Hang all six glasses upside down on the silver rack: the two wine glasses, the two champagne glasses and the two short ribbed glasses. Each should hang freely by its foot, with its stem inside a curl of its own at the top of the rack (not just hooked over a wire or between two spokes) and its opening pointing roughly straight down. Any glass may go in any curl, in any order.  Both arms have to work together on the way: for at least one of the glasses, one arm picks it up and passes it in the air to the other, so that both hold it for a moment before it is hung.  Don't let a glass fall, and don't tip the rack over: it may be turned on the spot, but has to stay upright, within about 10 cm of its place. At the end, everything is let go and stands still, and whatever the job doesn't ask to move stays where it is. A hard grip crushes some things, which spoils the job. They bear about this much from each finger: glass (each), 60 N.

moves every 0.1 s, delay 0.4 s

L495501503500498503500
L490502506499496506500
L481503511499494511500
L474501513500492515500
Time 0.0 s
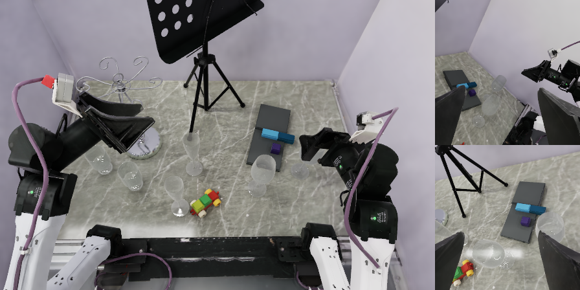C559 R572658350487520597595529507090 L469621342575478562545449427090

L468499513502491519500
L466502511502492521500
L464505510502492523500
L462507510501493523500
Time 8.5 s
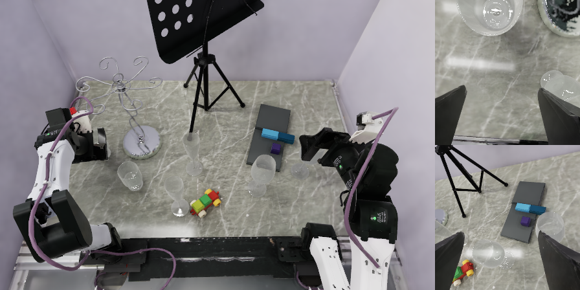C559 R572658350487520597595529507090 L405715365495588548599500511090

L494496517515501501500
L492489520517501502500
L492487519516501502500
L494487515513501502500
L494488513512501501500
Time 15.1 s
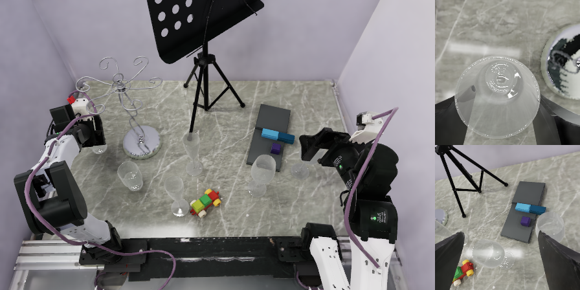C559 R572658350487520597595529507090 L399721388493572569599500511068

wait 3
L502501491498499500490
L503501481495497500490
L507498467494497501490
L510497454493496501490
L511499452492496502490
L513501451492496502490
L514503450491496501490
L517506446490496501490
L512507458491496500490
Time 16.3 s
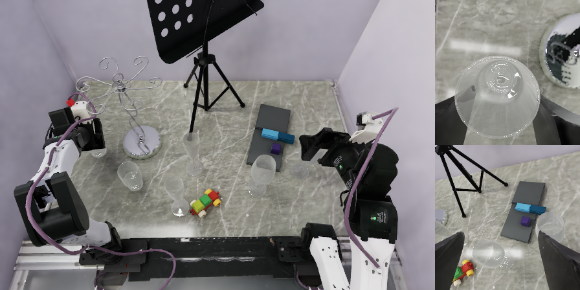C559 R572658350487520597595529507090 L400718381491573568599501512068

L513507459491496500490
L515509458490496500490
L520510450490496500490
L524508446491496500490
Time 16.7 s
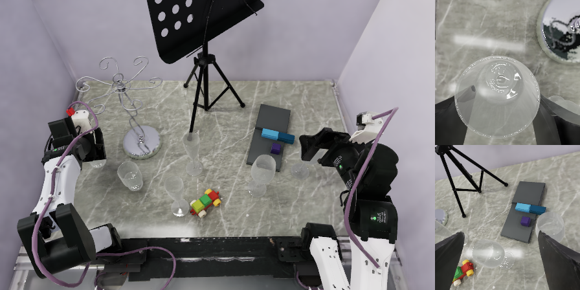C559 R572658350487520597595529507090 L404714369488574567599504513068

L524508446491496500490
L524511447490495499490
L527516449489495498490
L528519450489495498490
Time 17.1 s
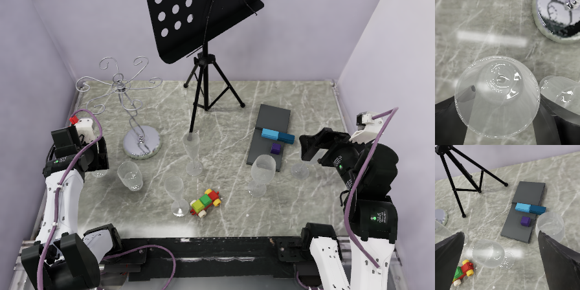C559 R572658350487520597595529507090 L409712359487575565599506513068

L529520451489495498490
L529522454490494498490
L528523457491493498490
L527524460492492498490
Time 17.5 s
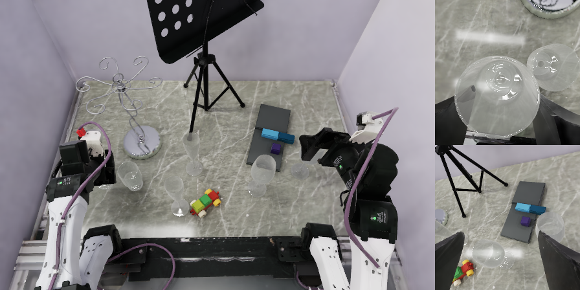C559 R572658350487520597595529507090 L418709347489574566599507509068

L511521471493489500490
L508521474497487501490
L505521478501486501490
L511522478503490502490
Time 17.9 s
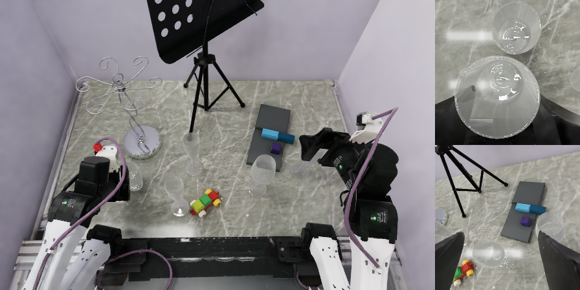C559 R572658350487520597595529507090 L432711336498576565600502500068

L503518485503489502490
L491518494506485503490
L483514501506483505490
L482512502505487507490
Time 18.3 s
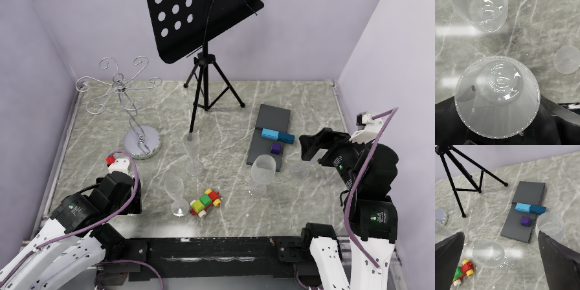C559 R572658350487520597595529507090 L442715327505577563600498495068

L483507504504490507490
L483505505503491508490
L483506504503493508490
L483506504502494509490
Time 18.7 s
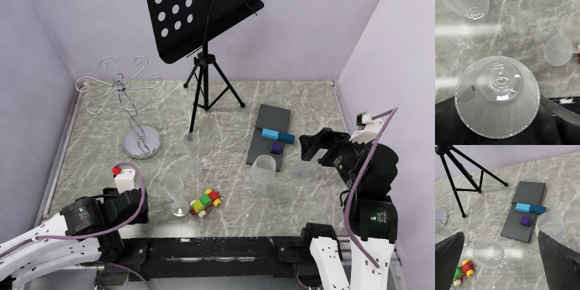C559 R572658350487520597595529507090 L446719323506576564600494498068

L484505503502495508490
L488503503502496507490
L492501502502497504490
L496500502501499502490
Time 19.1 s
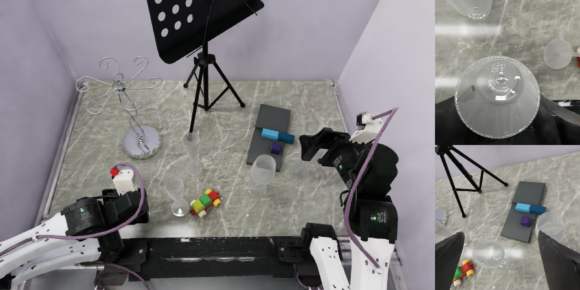C559 R572658350487520597595529507090 L445719323505576565600493501068

hold
hold
hold
hold
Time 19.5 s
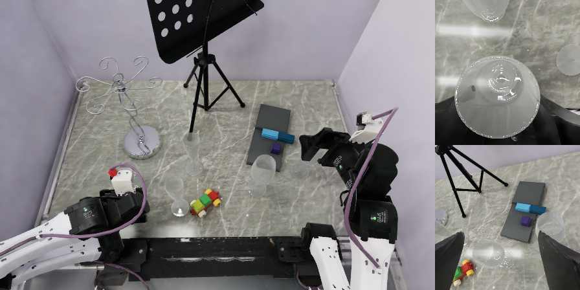C559 R572658350487520597595529507090 L441720324496575567600500506068

hold
L502500499
L502500499
L502500499
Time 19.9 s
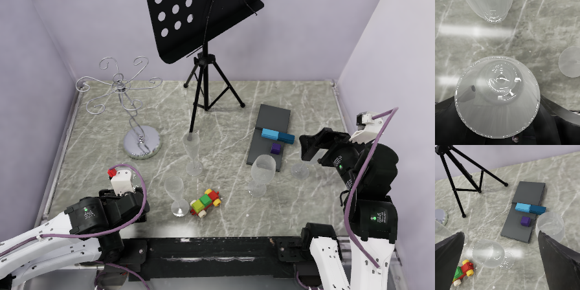C559 R572658350487520597595529507090 L441720324495574567600500507068

L502500499
L502500499
L507504504501503499490
L511507508502505499490
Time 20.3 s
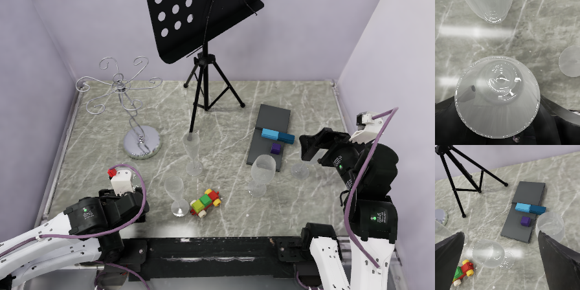C559 R572658350487520597595529507090 L441720324496574567600500506068

L514508509502506499490
L513509508502505498490
L512508506501504497490
L509509505501503497490
L507508504500502497490
L507507503501501497490
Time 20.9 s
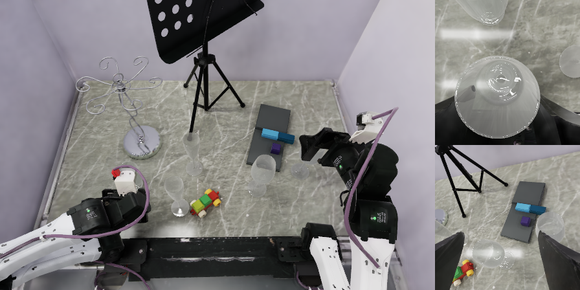C559 R572658350487520597595529507090 L442723326497573568600502502068

L507507502
L506507502
L506505502
L506501502
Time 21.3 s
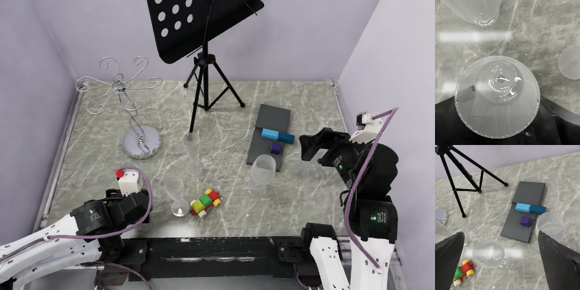C559 R572658350487520597595529507090 L443726327499573568600501500068

L506499502501500497490
L505499502
L505499501
L505499501
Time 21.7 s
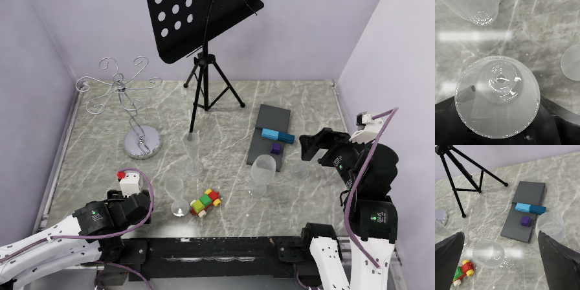C559 R572658350487520597595529507090 L443728327499573568600502500068

L504499501
L503499501
L502500501
hold
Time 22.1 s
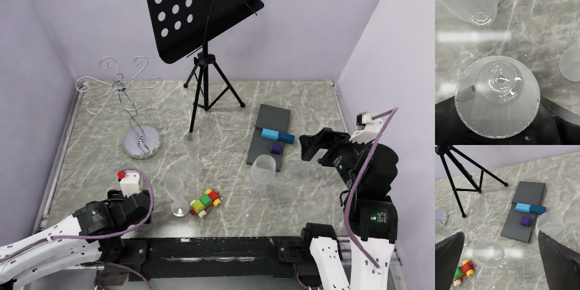C559 R572658350487520597595529507090 L444728327499573568600501500068

hold
hold
hold
hold
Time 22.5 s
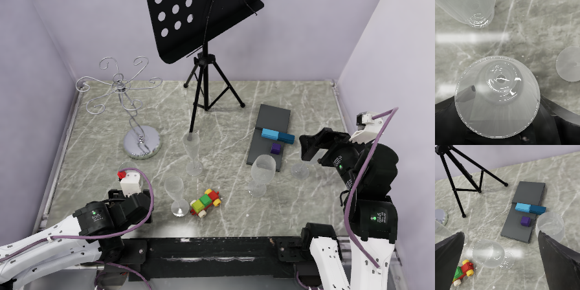C559 R572658350487520597595529507090 L445728327501572569600499500068

R493501502500496499500 L499500499499500500523
R486502504500493497500 L500500499499500500523
R474505508500487495500 L500500499499500500521
R466507512500483492500
R463509516501482490500 L499491496
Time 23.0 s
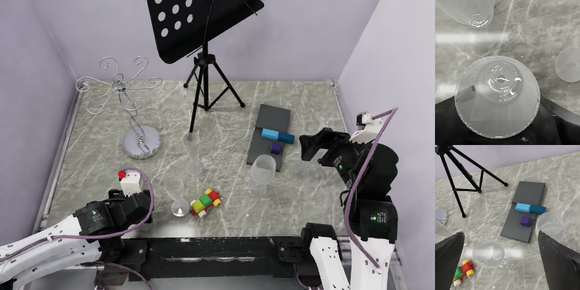C559 R572658350487520597595529507090 L445728327501572569600499500068

R461508517503482488500 L499482494
R471505515504487490500 L499480494
R470503514505488490500 L498472494
R469502514506488491500 L495470493
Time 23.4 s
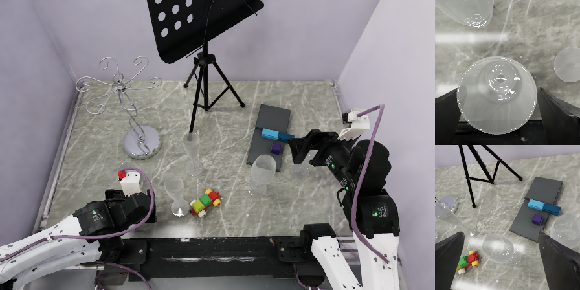C559 R562659350471522593594527523090 L445728327501572569600499500089

R470502513506488491500 L493471493500499503500
R464504512505486491500 L492470493501499503500
R464504512505486491500 L489471493501498504500
R464502510506486492500 L488471494501498504500
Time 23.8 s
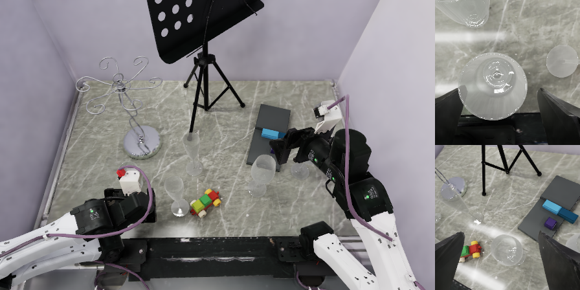C559 R551663353457526586590520539090 L447723326503573568600496499089

R461501510507485492500 L488467497500498504500
R460498509508485493500 L487466499499498504500
R460494508508485494500 L487466500499499504500
R458492507509484494500 L486463504498500504500
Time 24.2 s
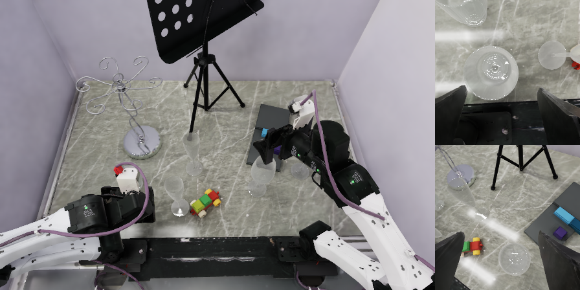C559 R539666356446531578584513553090 L448714324505574567600495498089

R457489508509484495500 L484461506497502505500
R455490507509483495500 L484458509497504505500
R453492506508482495500 L484457509497506505500
R453494505508482496500 L485458509498509505500
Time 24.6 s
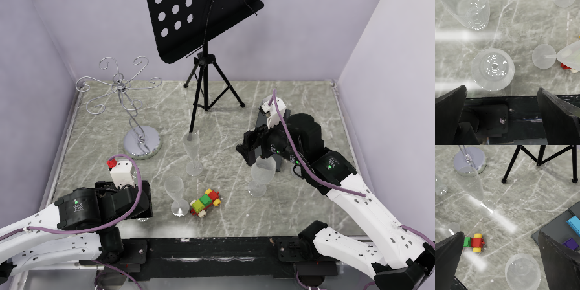C559 R527673359438537569576506565090 L447704324505573568600493500089

R452494504508481496500 L486458510499510505500
R451496503508481496500 L487458510500511504500
R450496502508480496500 L487457511502511504500
R450497502508480496500 L487457511503511503500
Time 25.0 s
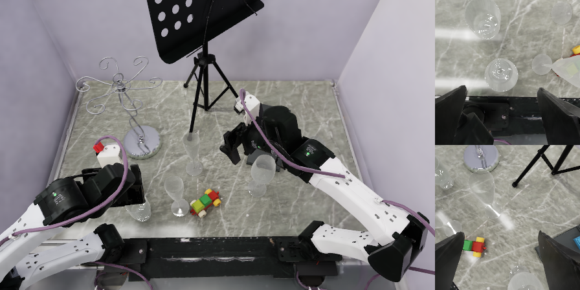C559 R515675361431541560565500576090 L443691329501574568600493506089

R451499501507480496500 L487457511504511503500
R451500501507480497500 L487457511505512502500
R451502500506480497500 L487457511506512502500
R464498499506485499500 L493470506505512502500
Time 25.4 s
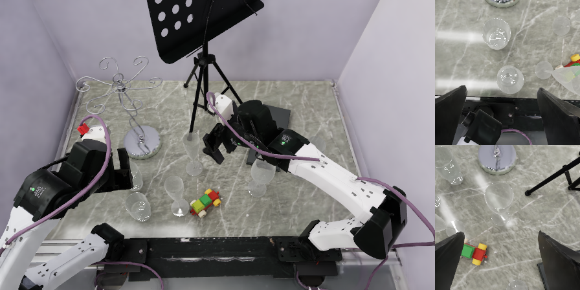C559 R501679362425546548552495585090 L437679333500573568600494507089

R464500498505485498500 L494470505506513503500
R463502497505484498500 L493469504506513502500
R455504498504482497500 L487460508509510502500
R466507496503485497500 L491468506508509502500
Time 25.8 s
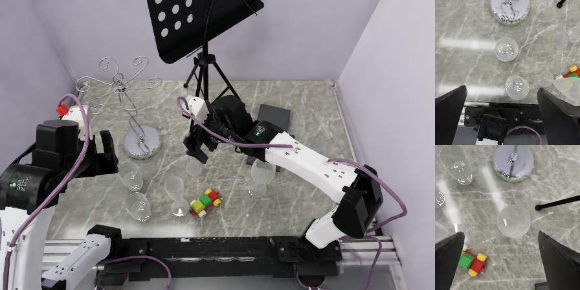C559 R487683364421550536536491593090 L430666338498569572600494508089

R469514493501485496500 L494471506508512502500
R470516491500485496500 L493469505509513502500
R462516492501483496500 L486460507512510502500
R470514492500486497500 L492468506510511502500
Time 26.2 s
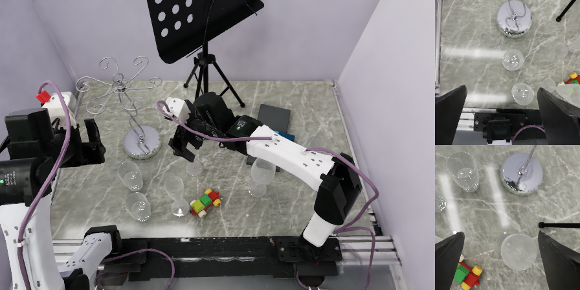C559 R475686365419551528524487596090 L424657341498565576600495506089

R473521489499486496500 L497472506509513502500
R475523489498487496500 L497473504510513502500
R469524490498486496500 L492467504512511502500
R475520490498488497500 L496473503511510502500
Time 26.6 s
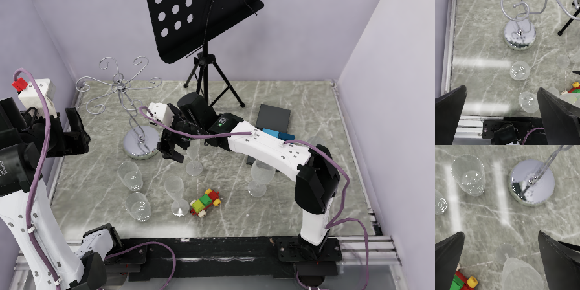C559 R466692365418554518513487598090 L417648344498559581600496506089

R481523487496489496500 L502478503509512502500
R487520486496490497500 L506483502508512501500
R486516488496491499500 L505482500508510502500
R486516487496491499500 L504482499508508502500
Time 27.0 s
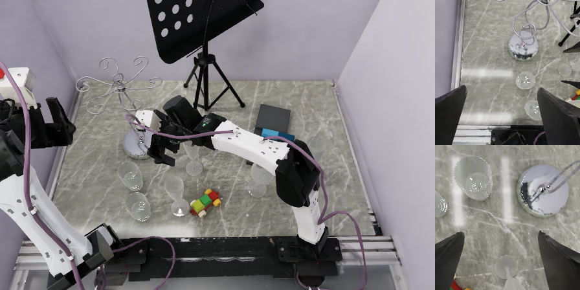C559 R457700365419558509503488599090 L411641347499552585600497503089

R488515487496492499500 L507484499507508502500
R491507490497493500500 L508488499505507501500
R494503489497494500500 L510491498504507501500
R496501489497494500500 L511493498503506501500
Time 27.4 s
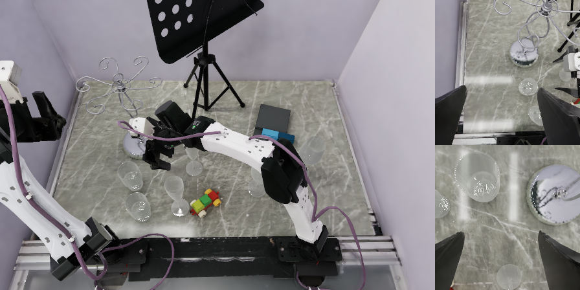C559 R454708363421561502497493600090 L407637349503548588600497499089

R497502489497494500500 L511494497503505501500
R497506488496494499500 L510494497503505501500
R498508488496494499500 L510494497503505501500
R498508488495494499500 L509494497502504501500
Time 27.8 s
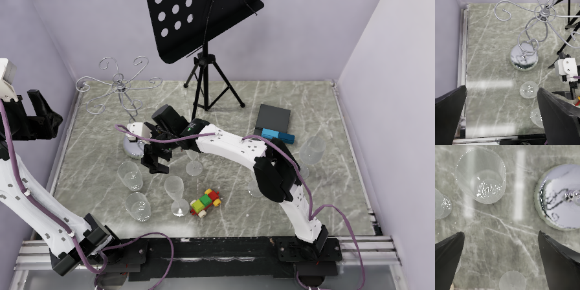C559 R452713362422562498494496600090 L407636349504546589600497497089

R498505489496494499500 L507495498502503501500
R499502490497495500500 L504497498
R499499491498495500500 L502500499
R499497492499495500500
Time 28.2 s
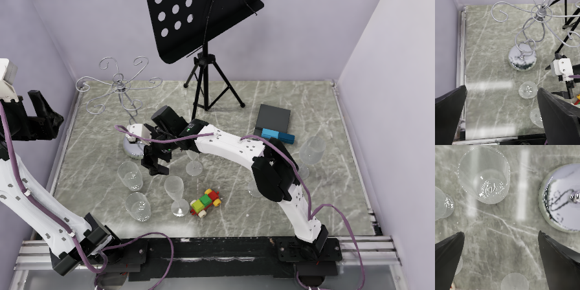C559 R452715361422563495493498600090 L408635349507545589600497494089

R499497492499496500500
R499497493499496500500
R498497494499497501500
R498498495499497501500
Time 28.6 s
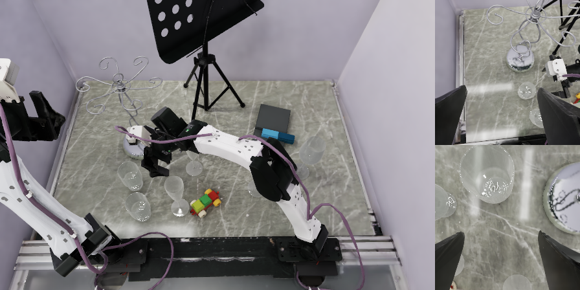C559 R451716360423563493491500600090 L409634349509543590600498491089

R499500496
R499500498
hold
hold
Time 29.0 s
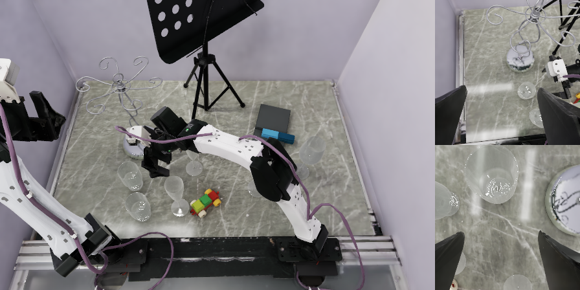C559 R451716359423563491489501599090 L410634349509543590600498491089

hold
R491506499
R482510496
R472515494
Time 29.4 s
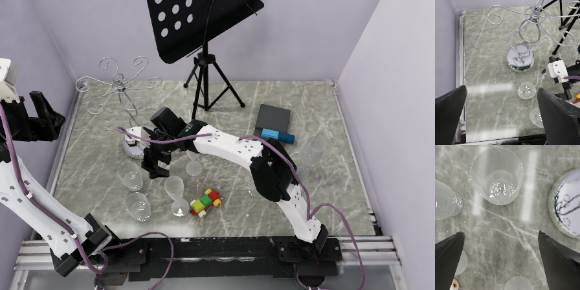C559 R451715358423563489487502599090 L410634349509543590600498491089

R467519492500500499500
R468519496
R472518500500503499500
R480518502500505499500
R483516504500506499500
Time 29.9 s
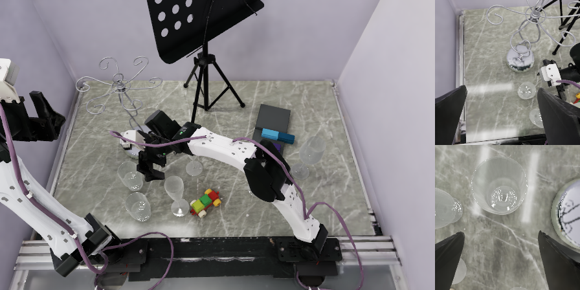C559 R446719356423562487484502599090 L410634349509543590600498491089

R489511504500506499500
R487507505500505500500
R488505505501505500500
R490503506501505500500
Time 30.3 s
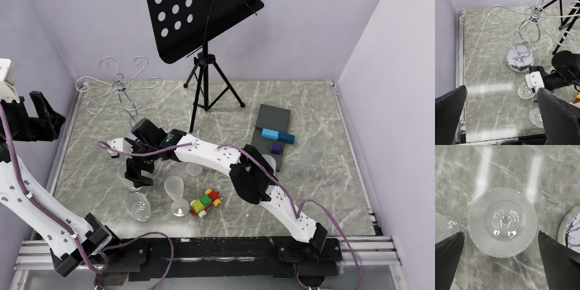C559 R436725354423562485482501598090 L409634349509543590600498491089

R495503504500505499500
R499503504500504499500
R500501505500504499500
R501500505500504499500
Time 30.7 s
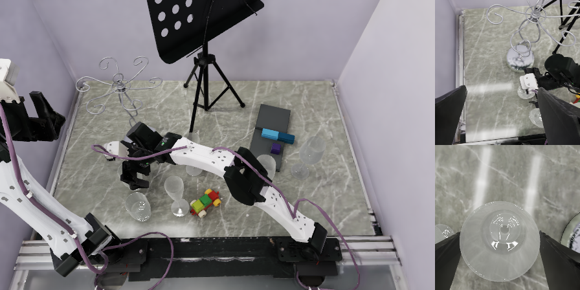C559 R432728353423562486482501598090 L409634349509543590600498492089

R501500505500504499460
R501501504500504499460
R501501504500503499469
R501501503500502499482
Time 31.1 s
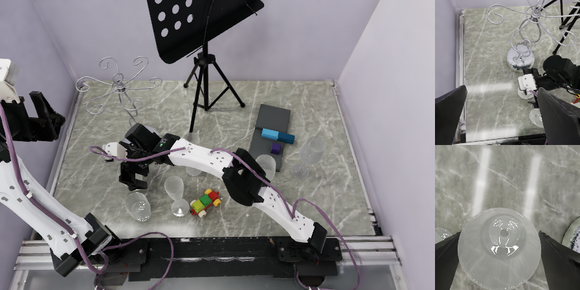C559 R432729353423562486483501598090 L409634349508543590600498492089

R501501502500502500482
R501501502500501500482
R501501501
hold
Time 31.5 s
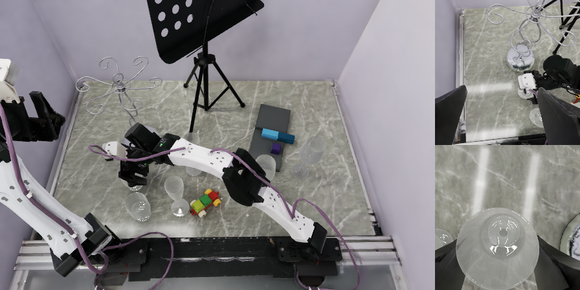C559 R431728354423563488485501599068 L409634349508543590600498492089

hold
hold
hold
hold
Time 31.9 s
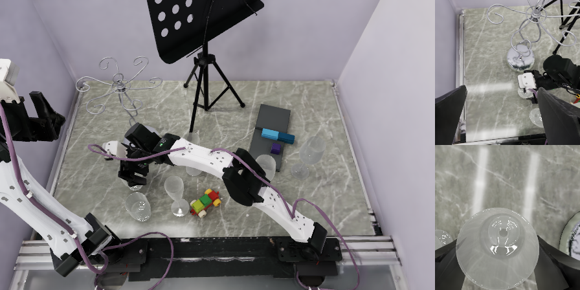C559 R431728354423563489486501599068 L409634349508543590600498492089

R501499499
R501497499
R502493499
R501490499
R501487499
R501483499
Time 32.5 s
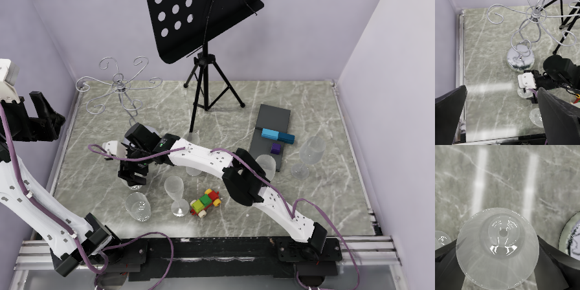C559 R431729354423563489487501599068 L409634349508543590600498492089

R500483499
R498483499
R496483500
R495483501501499503490
R495483501501499503490
R495483501501499503490
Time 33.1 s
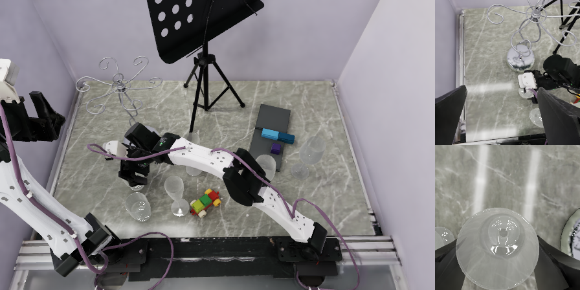C559 R433728354425565489487502599068 L409634349508543590600498492089

R494485501501499504490
R496491501501499503490
R498496500
R498497499
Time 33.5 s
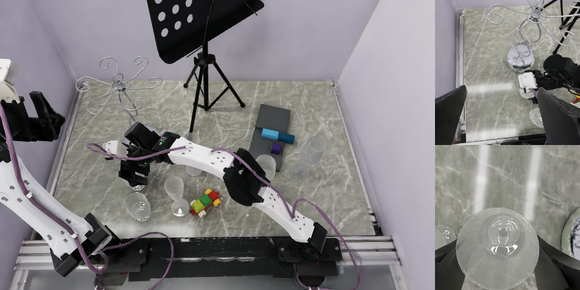C559 R433727354425565489487503599068 L409634349508543590600498492089

R498497499
R498497499
R498497499
R498497499
R498497500
R498497500
R498497500
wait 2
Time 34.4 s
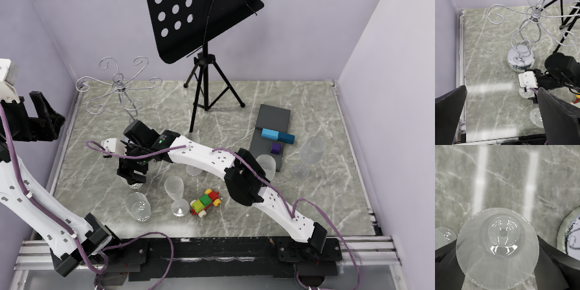C559 R432725354424564489487502599068 L409634349508543590600498492089

hold
R499498501498503502490 L505501502500499496500
R499496501495505503490 L511503503499499492500
R499494501490510505490 L520505506499498486500
R501492499486514505490 L526505508499498481500
R499485499483517507490 L531506509499497477500
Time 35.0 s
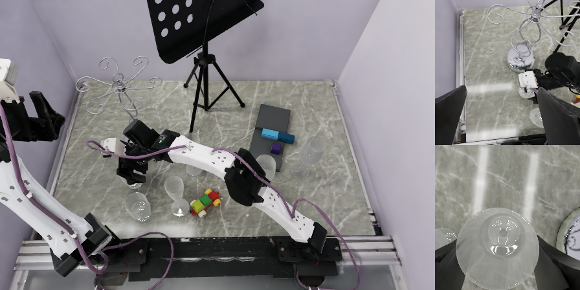C559 R432724354424564489487502599068 L409634349508543590600498492089

R496470503482520510490 L531505510499495475500
R496467505481522511490 L532505511499494473500
R496465508481523512490 L531503512499494472500
R497462510481524513490 L530502513499493472500
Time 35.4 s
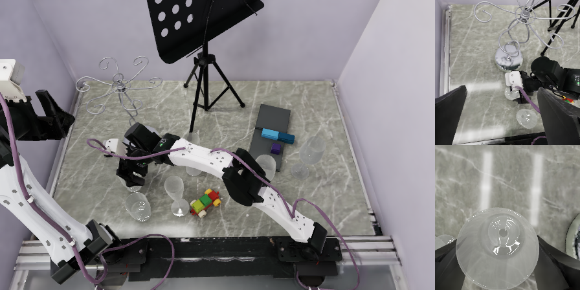C559 R431728353422561489493509599068 L415636350514544589599486492089

R497459512482525515490 L529501513500493471500
R499458514483525515490 L529501514500493471500
R500456515483526516490 L528500513500492471500
R502454515484525517490 L528498513500493472500
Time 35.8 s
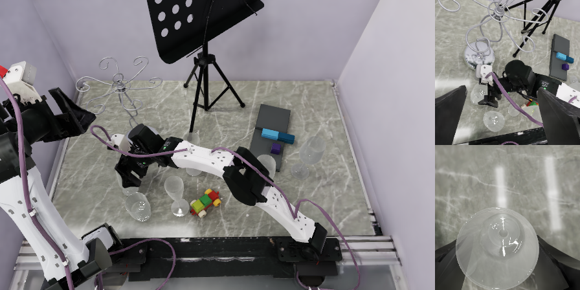C559 R429727353417555492509527596068 L426640352523542588592462494089

R504453515484526518490 L527498514500493472500
R507451516484525519490 L525498513500493473500
R508447517484525520490 L523499513500493473500
R511441518484525521490 L518497511501493477500
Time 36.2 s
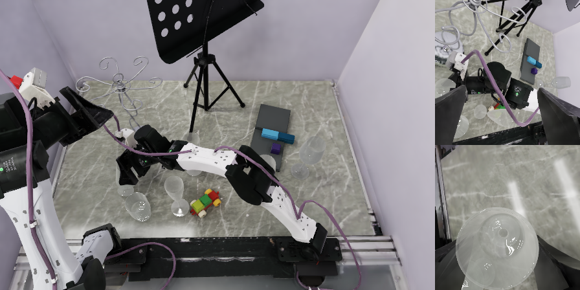C559 R429724354412547500525545586068 L437643354531538587579439499089

R513437519485525523490 L514495510502493480500
R516432519485524524490 L508492508503494487500
R518429519486523525490 L503491507503496492500
R521428519487522527490 L500491506503497496500
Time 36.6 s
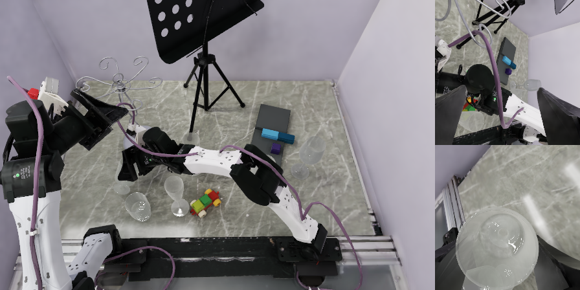C559 R431719355409539511535561571068 L446647356537533587561421504089

R524429520487522527490 L499493505502498498500
R527431520487521528490 L500495503
R529432519487521529490 L499496503
R532434518487520530490 L500496502
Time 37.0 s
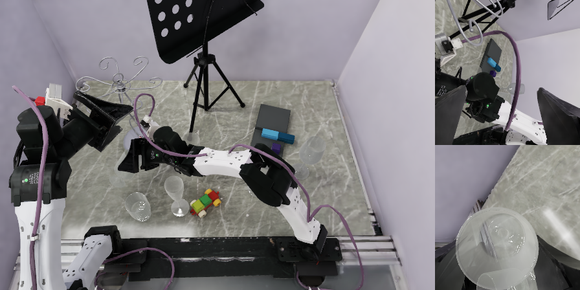C559 R435708357407527522535576554068 L449647356538528588550414506089

R534436517488519531490 L500497501
R537438517488518531490 L501498500
R540440517488518532490
R545443516487517532490
